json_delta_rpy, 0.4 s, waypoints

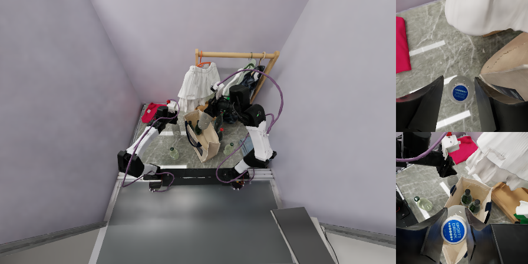R 256 -54 482, 55 75 -36, 80 -60 -1, 30. L 385 176 234, 81 -28 -52, -33 -94 0, 50. Camera -171 11 957, 51 -2 -86, -1 -100 2

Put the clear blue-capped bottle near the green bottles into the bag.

{"right": {"position": {"x": 24.0, "y": 20.4, "z": -69.5}, "rotation": {"roll": -2.9, "pitch": 2.5, "yaw": 0.4}, "grip": 0.00}, "left": {"position": {"x": 1.8, "y": -0.8, "z": -38.4}, "rotation": {"roll": -0.5, "pitch": -0.9, "yaw": 0.0}}}
